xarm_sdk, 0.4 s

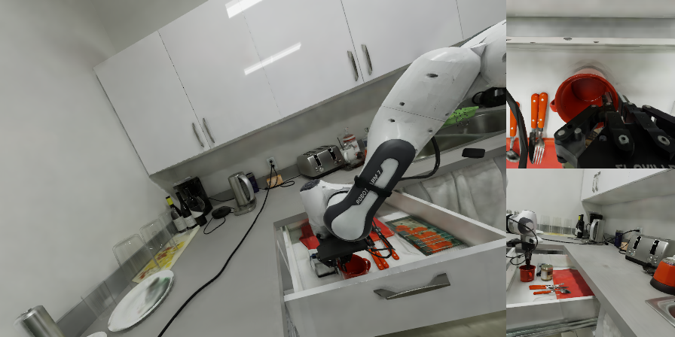R 673 213 -115, 0 -1 -100, 73 69 -1, 10. Camera 390 633 413, 77 -62 -14, -62 -68 -38
arm.set_servo_cartesian([673.0, 213.3, -115.2, -179.6, 0.1, 133.4])
arm.set_gripper_position(99)

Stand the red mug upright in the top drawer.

arm.set_servo_cartesian([675.7, 213.2, -116.8, -179.7, -0.1, 133.0])
arm.set_gripper_position(0)
